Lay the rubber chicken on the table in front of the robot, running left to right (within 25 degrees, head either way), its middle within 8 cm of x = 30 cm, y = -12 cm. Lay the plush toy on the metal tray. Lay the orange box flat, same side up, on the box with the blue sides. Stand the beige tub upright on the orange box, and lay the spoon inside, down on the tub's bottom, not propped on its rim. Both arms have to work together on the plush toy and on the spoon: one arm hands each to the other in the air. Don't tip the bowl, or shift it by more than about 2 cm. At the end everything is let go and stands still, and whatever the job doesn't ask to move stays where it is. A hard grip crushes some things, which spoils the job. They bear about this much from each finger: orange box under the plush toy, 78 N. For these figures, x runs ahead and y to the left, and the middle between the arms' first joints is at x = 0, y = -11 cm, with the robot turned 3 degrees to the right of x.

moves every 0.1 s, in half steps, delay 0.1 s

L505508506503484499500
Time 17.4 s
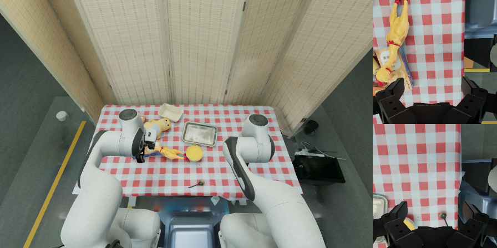C556 R572729352501600496497496400085e569642237 L448728358500600498498498400085e443642242

L514514512506468499500
L519522515507456500500
L524530514508450498500
L524536514507446497500
L524540514506446495500
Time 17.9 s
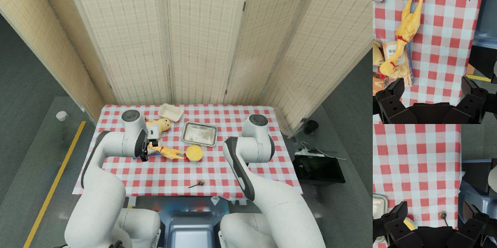C556 R572729352501600496497496400085e569642237 L450729361499600503518503402085e445642242

L521540515506444495500
L522540518506444495500
L522540518506444495500
L522540518506444495500
L522542518506444495500
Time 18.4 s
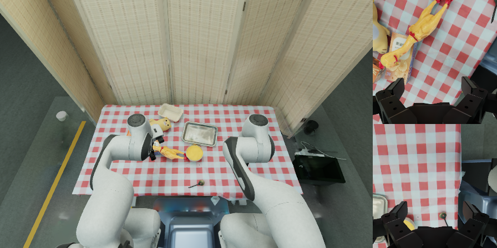C556 R572729352501600496497496400085e569642237 L454733365498600509550509414085e449641243

L522542518506444495500
L522542518506446495500
L522540518505446496500
L520540516506444495500
L522540518506444495500
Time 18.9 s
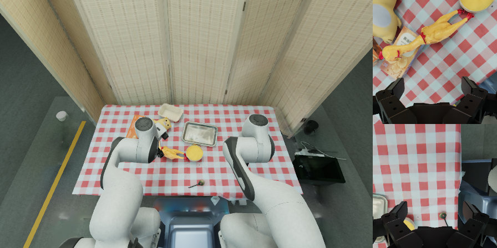C556 R572729352501600496497496400085e569642237 L458738368495599515575514436085e454641245

L520542516506444495500
L520542516506444495500
L519542518506444495500
L521542519506446495500
L521542519506446495500
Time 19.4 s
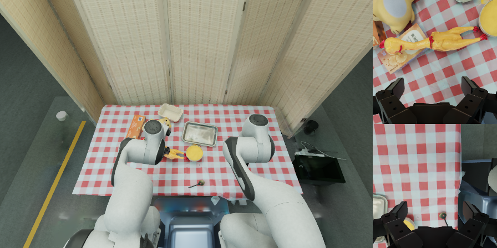C556 R572729352501600496497496400085e569642237 L462742371490598519593516466085e459640249

L521540519506446495500
L522538520507444493500
L524536522507444493500
L526534523506444492500
L527534524506446492500
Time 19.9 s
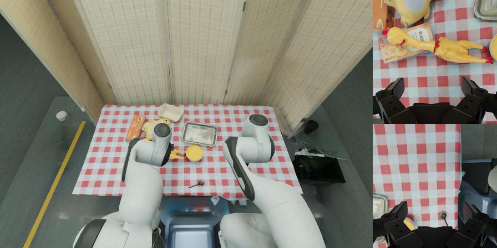C556 R572729352501600496497496400085e569642237 L465747374483596521599517500085e465640253

L528534527506446492500
L527534528506446492500
L527534528506446492500
L527532528505446493500
L525532527506446495500
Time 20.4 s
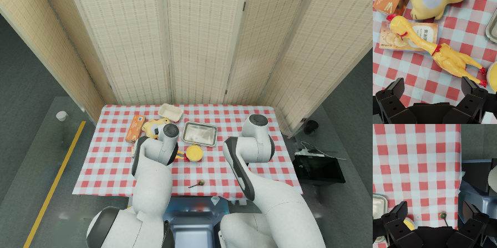C556 R572729352501600496497496400085e569642237 L469752377478595521593514534085e471640259

L524532529506446495500
L522532528505448496500
L522530528505448496500
L522530528505448496500
L522530525505448496500
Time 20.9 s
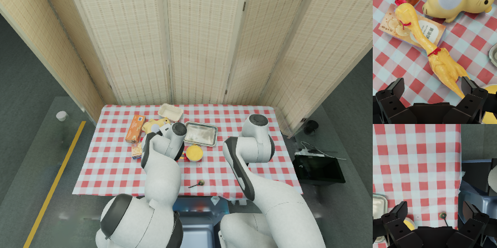C556 R572729352501600496497496400085e569642237 L473756381473594519576509564085e476641267

L520530524505446496500
L518530520505446496500
L515528517505446496500
L513528516505446496500
L510532517502450497500
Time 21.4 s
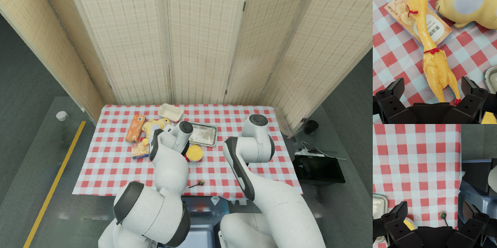C556 R572729352501600496497496400085e569642237 L477762385469594516551503586085e481643275

L509536516502454497500
L506528512499468497500e529518532
L503526507499480497500e526516525
L498524503498488499500
L495524504499492502500
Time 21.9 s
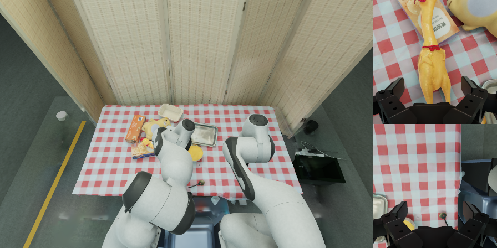C556 R572729352501600496497496400085e569642237 L478768387468594511533500595085e485645282

L494524505500494500500
L493522507502494501500
L492522509502494501500
L492522509
L493520507
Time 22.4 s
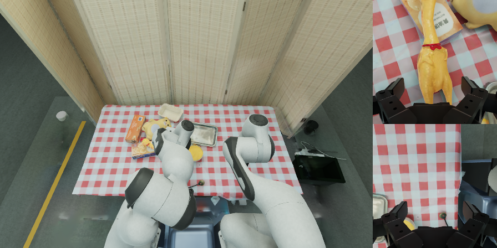C556 R572729352501600496497496400085e569642237 L478771387468594509531501595085e486646285

L494514508
L495510507
L497506508
L497504508
L497504508
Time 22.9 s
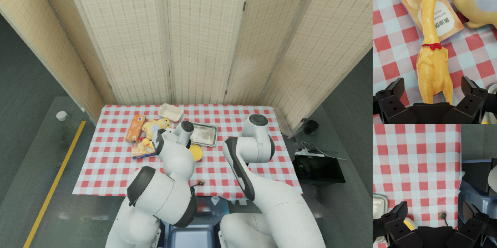C556 R572729352501600496497496400085e569642237 L477773388468594509531501595085e487647286

L495502507
L495502507
L497502505
hold
hold
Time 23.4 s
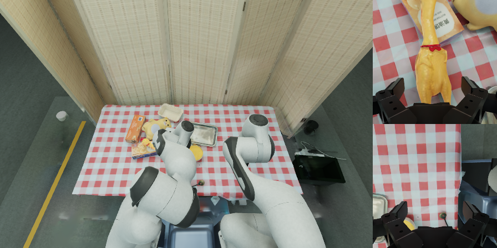C556 R572729352501600496497496400085e569642237 L477774388467594510529500596085e488648286

hold
hold
hold
hold
hold
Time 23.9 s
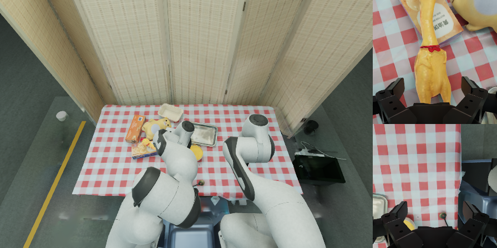C556 R572729352501600496497496400085e569642237 L477774389467594510529500596085e490648286

hold
L494518498498498499500
L486536500498496499500
L479554502
L475562505502496501500
L478548504
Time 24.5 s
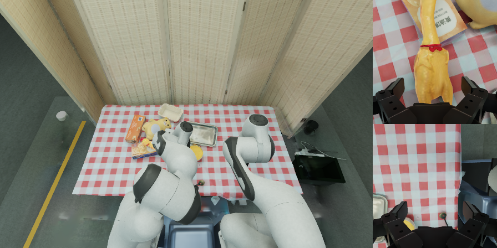C556 R572729352501600496497496400085e569642237 L476778389468594508528501596085e490649289

L478544504
L482540502
L484538501
L487530501
L487526501
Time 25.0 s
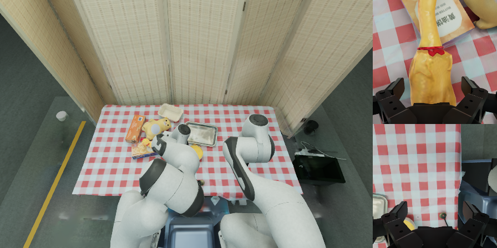C556 R572729352501600496497496400085e569642237 L473786389468594508526501596085e493653295

L489522502
L491522503
L491522503
L491524503
L491520503
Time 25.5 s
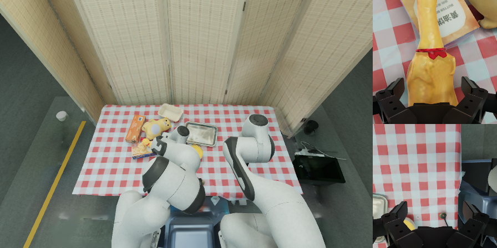C556 R572729352501600496497496400085e569642237 L471790390467594508526501596085e494654297

L493516503
L495510504
L498506503
L501504503
hold
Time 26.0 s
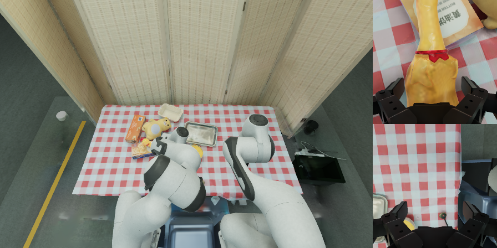C556 R572729352501600496497496400085e569642237 L470792390467594508526501596085e495655299

hold
hold
hold
hold
hold
hold
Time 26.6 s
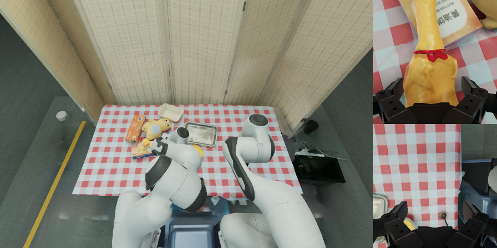C556 R572729352501600496497496400085e569642237 L470792390466594509527500596085e496656299

hold
hold
L501498498499498497460
L501498498498498499460
L500498500498500499460
L500498500498500499460
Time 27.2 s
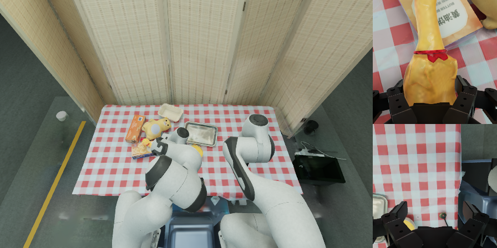C556 R572729352501600496497496400085e569642237 L470792390467594509527500596060e496656299

L499498497498500499460
L499498497498500499460
L499498497498500499460
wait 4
L496494488
L493488478
L488486468
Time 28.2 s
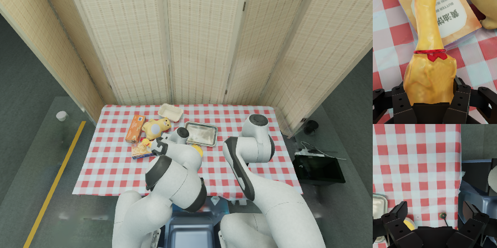C556 R572729352501600496497496400085e569642237 L470792390467594509527500596054e495656298

L487484459
L486488449
L489490446
L489492446
L489492449
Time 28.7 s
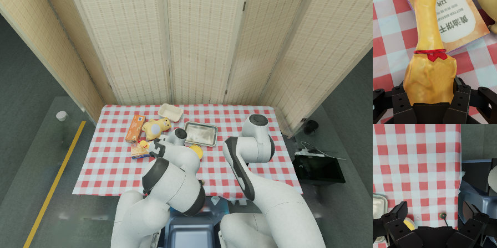C556 R572729352501600496497496400085e569642237 L467790385467594507525501597054e494653295

L490478454
L490466462
L494446467
L497432469e462464425
L502450472e471472441
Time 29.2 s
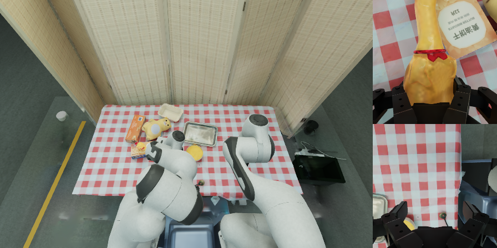C556 R572729352501600496497496400085e569642237 L464784380466594508526501597054e491650288

L505472479
L503494485
L499502487
L497502491
L498502492
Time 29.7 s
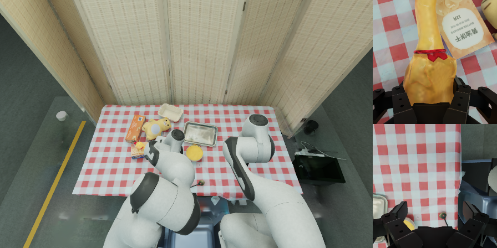C556 R572729352501600496497496400085e569642237 L465779378467594508526501597054e489647282

L502500494
L502500497
hold
hold
hold
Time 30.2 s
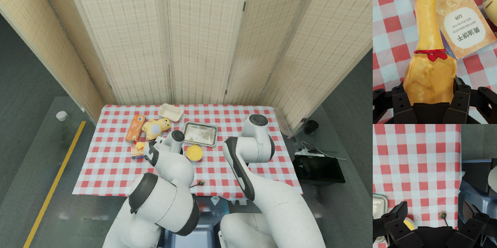C556 R572729352501600496497496400085e569642237 L465779376467594508528502596054e488647281

hold
hold
hold
hold
L500488500497514501490
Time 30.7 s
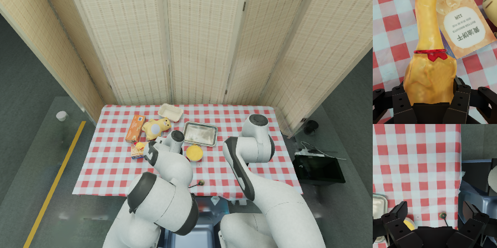C556 R572729352501600496497496400085e569642237 L465779377467594508527501596054e487646281

L503478499493530500490
L507470497490542498490
L510468492486550495490
L512472489483554493490
L515474486482554495490
